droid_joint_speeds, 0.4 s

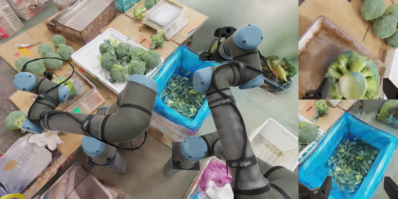R joints -73 -54 -110 -78 83 14, 377 -314 435, 50 0 -87, 1 -100 1, 87. L joints -10 -59 -135 -54 65 -9, 301 550 252, 48 27 -83, 88 -16 46, 87. Camera -195 -26 1051, 48 1 -88, 4 -100 1

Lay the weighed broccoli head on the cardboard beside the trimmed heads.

[0.00, 0.00, 0.00, 0.00, 0.00, 0.00, 0.00, 0.06, -0.16, 0.29, -0.55, -0.05, 0.27, 0.01]
